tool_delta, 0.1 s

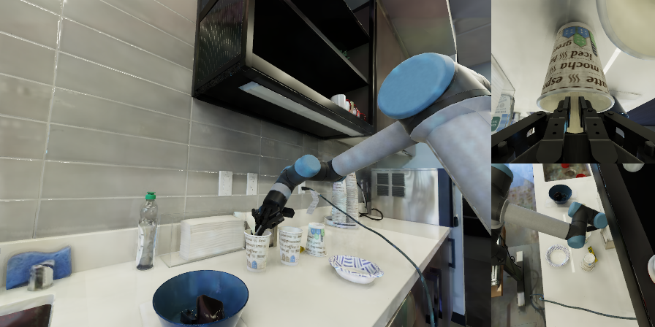R 47 169 659, -49 68 -55, 75 0 -66, 11. Camera 288, 0 -8 100, 100 -5 0

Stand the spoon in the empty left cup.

R500500500500500500516
